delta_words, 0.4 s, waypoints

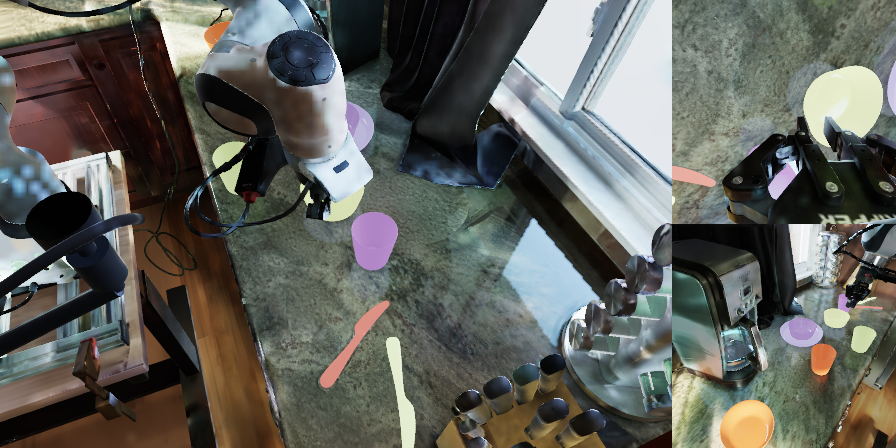R -22 593 495, 4 97 25, 16 -25 95, 26. Camera 679, -1 80 60, 100 1 0

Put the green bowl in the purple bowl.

R right 1 down 36 away 8 tipaway 0 close 1
